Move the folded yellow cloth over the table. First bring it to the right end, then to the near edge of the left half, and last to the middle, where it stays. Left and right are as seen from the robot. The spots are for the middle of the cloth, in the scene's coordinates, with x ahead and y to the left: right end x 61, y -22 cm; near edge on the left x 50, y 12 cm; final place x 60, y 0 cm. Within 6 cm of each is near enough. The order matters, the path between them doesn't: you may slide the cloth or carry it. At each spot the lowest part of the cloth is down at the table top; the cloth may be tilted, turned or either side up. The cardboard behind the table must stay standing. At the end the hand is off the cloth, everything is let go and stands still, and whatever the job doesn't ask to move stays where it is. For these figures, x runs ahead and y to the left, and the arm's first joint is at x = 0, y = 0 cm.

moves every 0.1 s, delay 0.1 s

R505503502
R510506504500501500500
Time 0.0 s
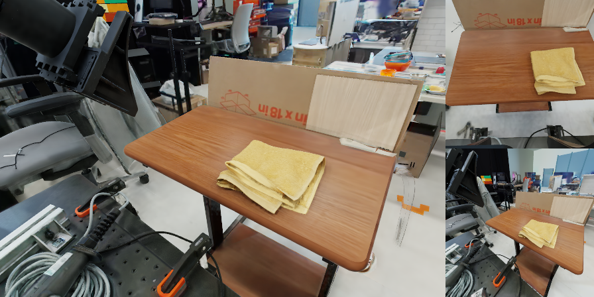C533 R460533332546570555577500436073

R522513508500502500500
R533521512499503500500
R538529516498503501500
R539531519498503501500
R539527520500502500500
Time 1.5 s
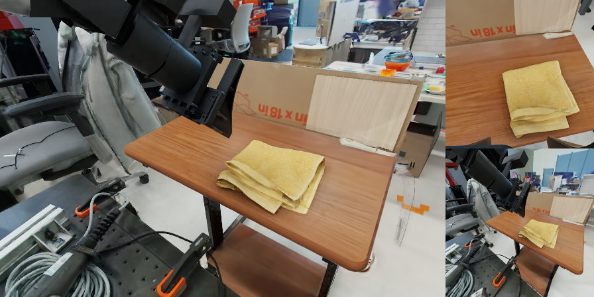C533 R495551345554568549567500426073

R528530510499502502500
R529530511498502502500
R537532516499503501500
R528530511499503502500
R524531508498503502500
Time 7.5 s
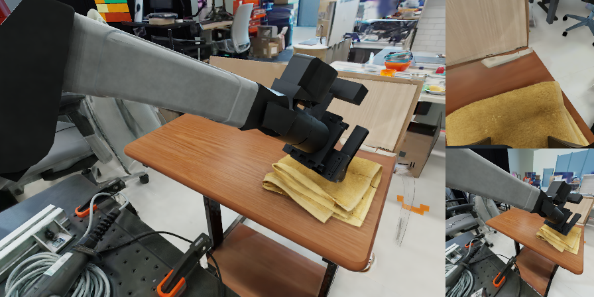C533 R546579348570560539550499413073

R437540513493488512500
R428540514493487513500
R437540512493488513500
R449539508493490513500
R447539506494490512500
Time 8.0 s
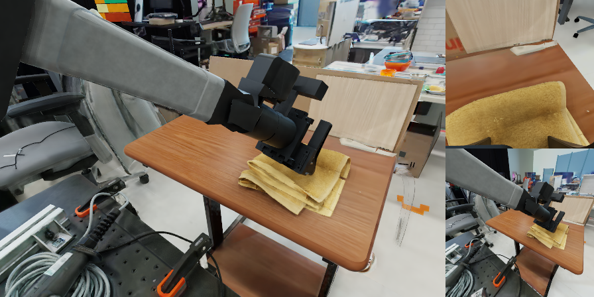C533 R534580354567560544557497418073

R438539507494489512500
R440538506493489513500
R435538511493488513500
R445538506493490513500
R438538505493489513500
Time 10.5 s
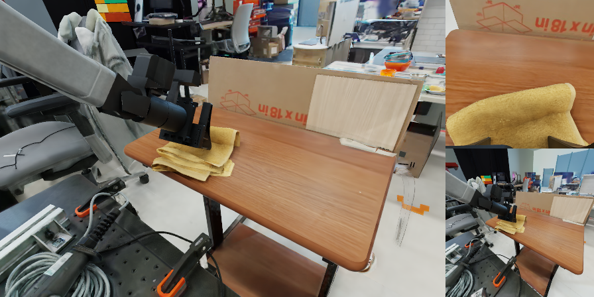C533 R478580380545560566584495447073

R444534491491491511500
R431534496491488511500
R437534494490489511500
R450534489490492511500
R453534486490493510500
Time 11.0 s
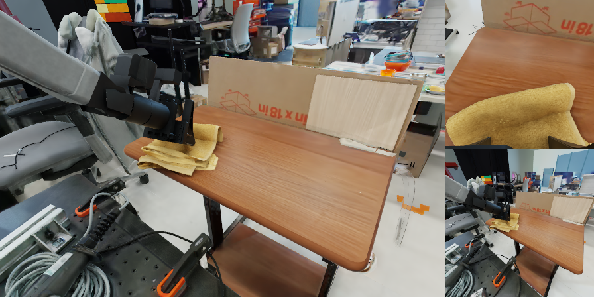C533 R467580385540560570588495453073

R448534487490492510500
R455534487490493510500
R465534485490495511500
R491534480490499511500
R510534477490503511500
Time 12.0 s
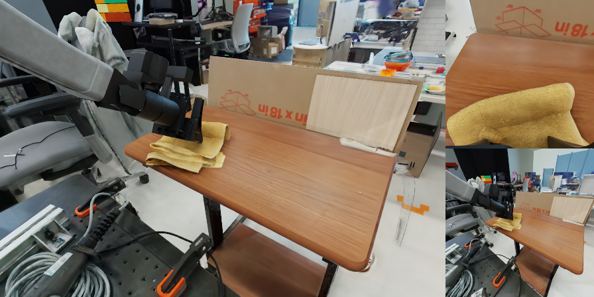C533 R475580387542560568586498449073

R518536481490504509500
R521536481490505509500
R527536482491506509500
R520536481491505509500
R516537480491504509500
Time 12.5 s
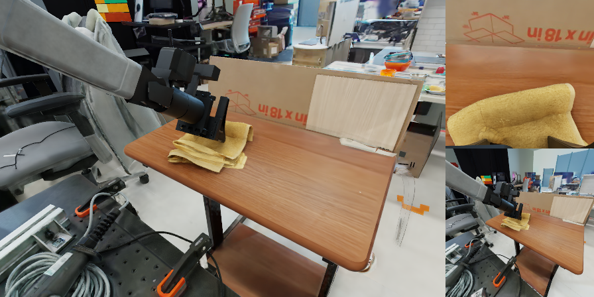C533 R490580386547560564581498442073

R511537482491503509500
R509537484491503509500
R508537483491503509500
R505537482491503509500
R502537483491502509500
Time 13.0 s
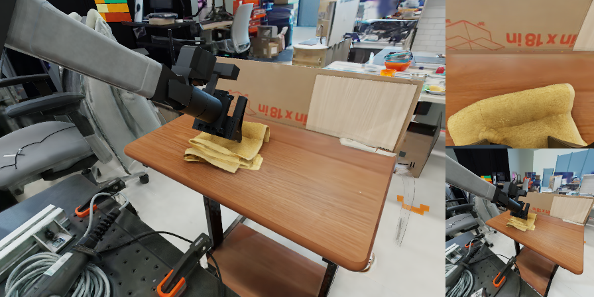C533 R499580386551561561578498438073

R500537483492502509500
R496537484492501509500
R496538484492501509500
R497538484492501509500
R499538484492502509500
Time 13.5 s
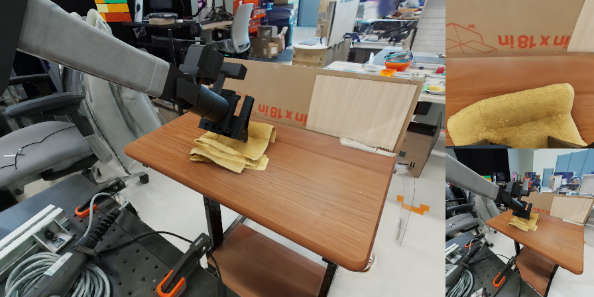C533 R503580386551561560577498436073

R498538484492502509500
R495538484492501509500
R492538484492501509500
R490538484492500509500
R490538484492500509500
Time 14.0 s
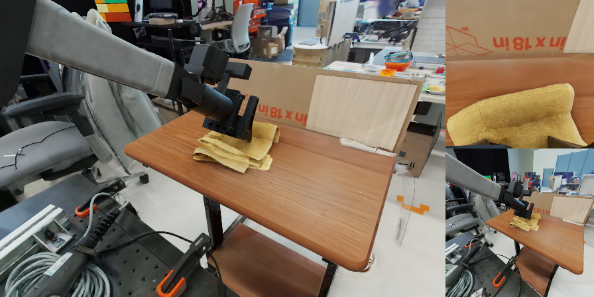C533 R505580386552561560576498435073

R490538484492500509500
R490536484492500509500
R491535484492500508500
R491535484492500508500
R490535484492500508500
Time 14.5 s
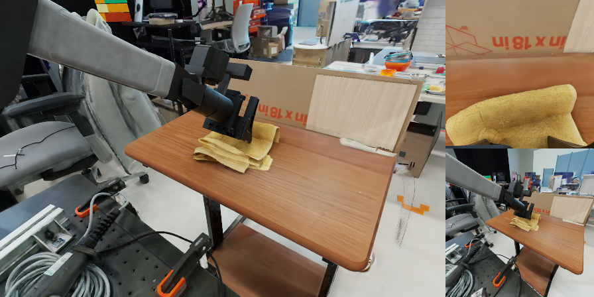C533 R505580386552561559576498435073

R490535484492500508500
R490535484492500508500
R491528484492500508500
R491520485492500508500
R492498486492500508500
R493477487493500508500
R492456490494500506500
R493436495498500504500
R482428486
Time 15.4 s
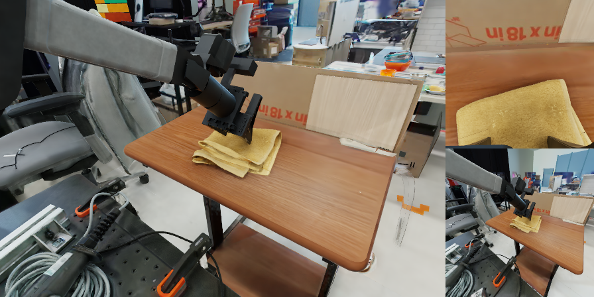C533 R504577381548571552575499434073

R472426475503498498500
R464436466504498497500
R466440467506498495500
R470446473508498494500
R480456484508498494500
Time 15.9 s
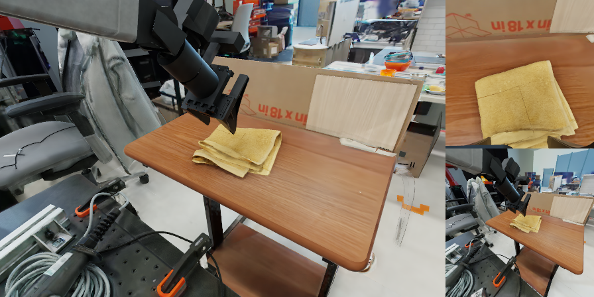C533 R494563368544576548574499433073

R483459487508498493500
R484461489509498493500
R483461487509498493500
R486458491510498492500
R490458496510498492500
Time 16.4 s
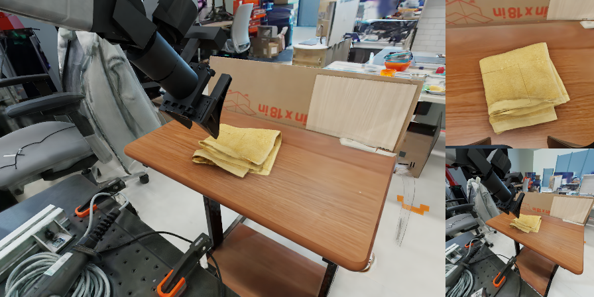C533 R485559359543577547574499433073

R492461498510498492500
R494466501509498492500
R494469500509498493500
R495469501509498493500
R495468500509498493500
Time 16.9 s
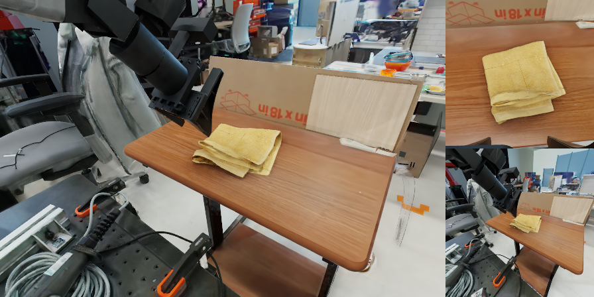C533 R483556355544576548574499433073

R494466501509498492500
R494466500509498492500
R496468502509498493500
R498470503509498493500
R499472505508498493500
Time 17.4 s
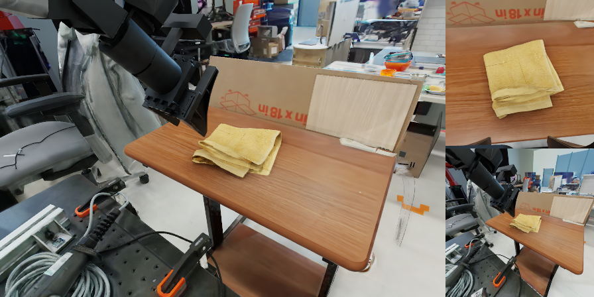C533 R481555353544576548574499433073

R498472505508498493500
R498472505508498493500
R499472505508498493500
R501473506508498493500
R503477507507498494500
R502486507506499496500
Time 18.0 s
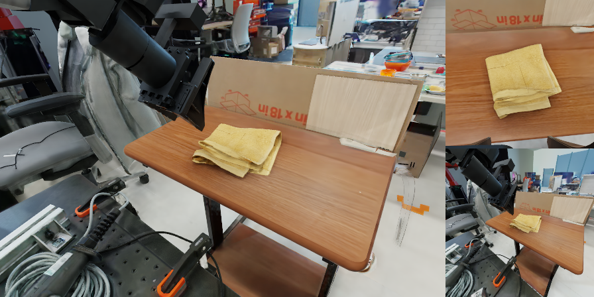C533 R481550353546572551574499433073

R501495505503499498500
R499501503
R499502502
R499502501
R499502501
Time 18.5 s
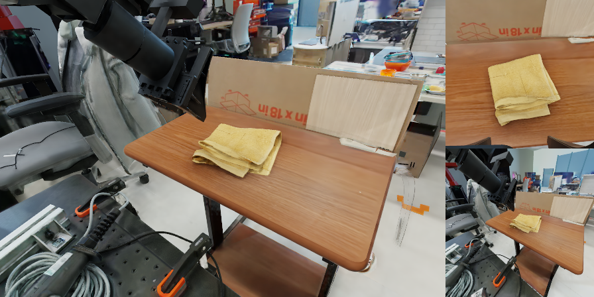C533 R481547354548569554575500433073

R499502501
R499502500
R499502500
hold
hold
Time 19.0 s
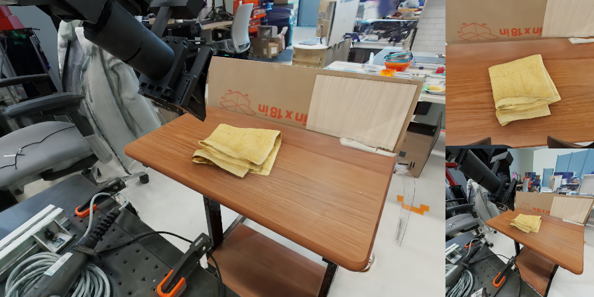C533 R481547354548569554575500434073

hold
hold
hold
hold
hold
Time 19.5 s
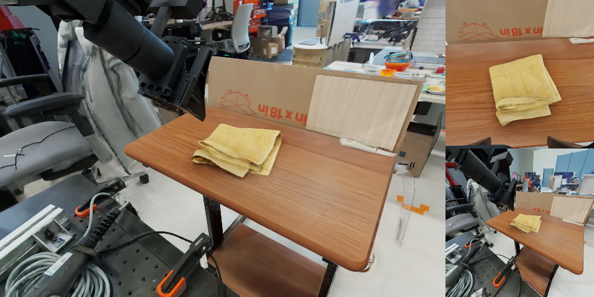C533 R481547354548569554575500434073

hold
hold
hold
hold
hold
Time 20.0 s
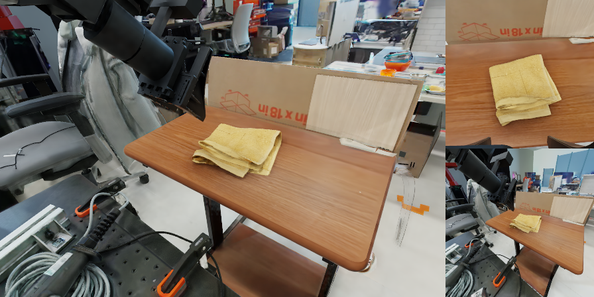C533 R481547354548569554575500434073

done
